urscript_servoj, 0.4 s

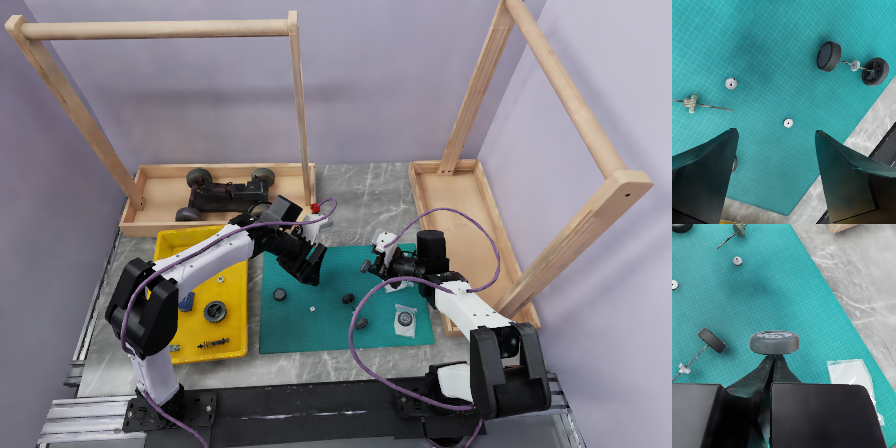R joints 5 74 32 1 -46 -38, 298 -171 101, 46 77 -45, 88 -47 11, 1. L joints -40 107 83 -38 23 2, 290 -9 108, 9 -57 -81, -74 -59 33, 65. Camera -156 -49 972, 57 -3 -82, -5 -100 1
servoj([0.0809, 1.2858, 0.5518, 0.0202, -0.7989, -0.6712]) # right
rq_move(252) # right
servoj([-0.6918, 1.8717, 1.4423, -0.6635, 0.4078, 0.0286]) # left
rq_move(64) # left

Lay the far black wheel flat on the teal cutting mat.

servoj([0.1909, 1.3448, 0.6385, 0.0734, -0.7179, -0.5735]) # right
rq_move(255) # right
servoj([-0.5478, 1.9884, 1.5700, -0.5528, 0.8542, 0.0285]) # left
rq_move(62) # left
